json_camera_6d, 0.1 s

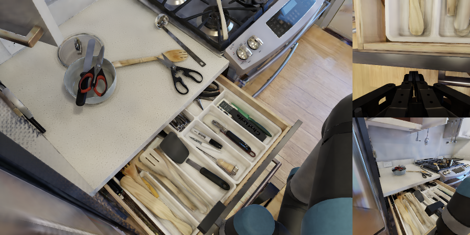R 110 381 833, -21 55 81, 65 -54 54, 1. Camera 865, 0 -45 -89
{"arm": {"position": [0.110, 0.381, 0.833], "rotation": [-0.732, -0.639, 0.237, 0.647, -0.543, 0.535], "gripper": 0.001}}

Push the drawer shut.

{"arm": {"position": [0.109, 0.383, 0.840], "rotation": [-0.726, -0.649, 0.227, 0.649, -0.539, 0.537], "gripper": 0.000}}
